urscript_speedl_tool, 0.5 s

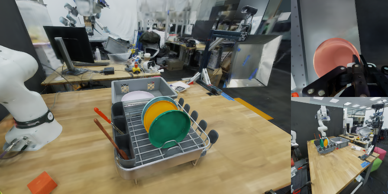R 306 416 -60, 26 92 -30, -96 22 -16, 5. Camera 496, 1 54 84, 100 -2 0

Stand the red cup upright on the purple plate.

speedl(in_tool([0.009, -0.007, -0.039, 0.01, 0.00, 0.00]), a=5)
rq_move(255)
